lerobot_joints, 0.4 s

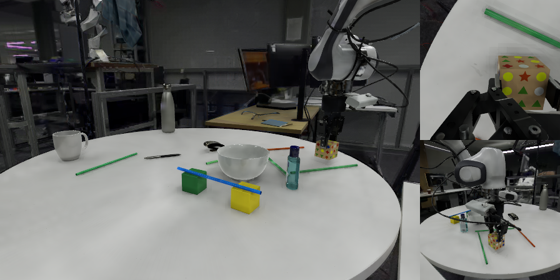R joints -20 16 -20 -137 15 152 -37, 383 -330 67, 2 -1 -100, 25 97 0, 54. Camera 189 597 303, 58 -77 -25, -80 -60 0
{"j1.pos": -19.8, "j2.pos": 16.0, "j3.pos": -19.8, "j4.pos": -137.1, "j5.pos": 15.0, "j6.pos": 152.2, "j7.pos": -36.9, "grip.pos": 62}

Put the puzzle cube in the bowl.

{"j1.pos": -18.1, "j2.pos": 11.8, "j3.pos": -21.8, "j4.pos": -138.3, "j5.pos": 10.8, "j6.pos": 148.7, "j7.pos": -32.9, "grip.pos": 16}
